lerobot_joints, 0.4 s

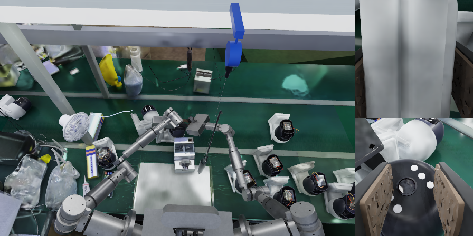R joints 139 -111 -68 -54 49 60 -61, 646 25 191, 39 80 -45, 87 -48 -10, 29. L joints 21 112 -75 -42 -9 96 -48, 633 164 125, 20 20 -96, 9 -98 -19, 40. Camera -103 36 1376, 55 2 -83, 4 -100 1
{"right_j1.pos": 139.3, "right_j2.pos": -111.2, "right_j3.pos": -68.0, "right_j4.pos": -53.6, "right_j5.pos": 49.5, "right_j6.pos": 59.7, "right_j7.pos": -61.2, "right_grip.pos": 38, "left_j1.pos": 21.0, "left_j2.pos": 111.6, "left_j3.pos": -74.6, "left_j4.pos": -42.3, "left_j5.pos": -9.2, "left_j6.pos": 95.9, "left_j7.pos": -47.5, "left_grip.pos": 51}

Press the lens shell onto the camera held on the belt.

{"right_j1.pos": 139.4, "right_j2.pos": -111.6, "right_j3.pos": -67.8, "right_j4.pos": -51.2, "right_j5.pos": 50.3, "right_j6.pos": 57.9, "right_j7.pos": -63.2, "right_grip.pos": 36, "left_j1.pos": 21.1, "left_j2.pos": 111.9, "left_j3.pos": -74.8, "left_j4.pos": -41.9, "left_j5.pos": -9.1, "left_j6.pos": 95.6, "left_j7.pos": -48.6, "left_grip.pos": 1}
